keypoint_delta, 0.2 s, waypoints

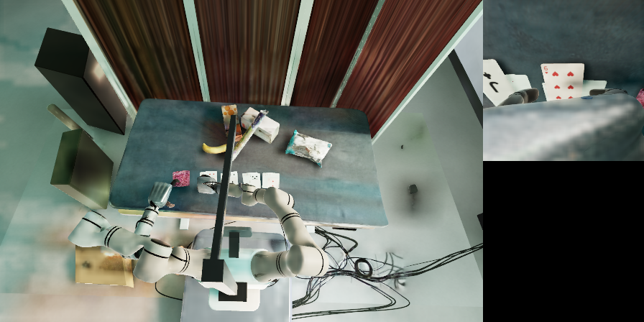R -188 1300 552, 7 95 31, -100 7 2, 69, tips -24 83 138, -31 139 144, -31 81 87, -46 85 74, -65 86 72. L -327 1168 451, 45 85 28, 21 -41 89, 100, tips 8 67 148, 18 157 145, 23 83 92, 38 90 76, 56 92 67. Camera 1329, -1 88 47, 100 2 0

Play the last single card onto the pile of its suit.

R502485504508502497492501500t500500500i500500500
